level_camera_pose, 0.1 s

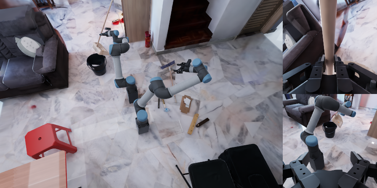R 358 1105 964, -77 43 46, 51 0 86, 85. L -587 1309 1767, -88 34 33, 47 57 68, 17. Camera 1945, 0 86 50, 100 0 0
R590776491423543546551500586085 L353827692412534533547557568017

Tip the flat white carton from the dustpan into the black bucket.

L381846710421539547561547564000
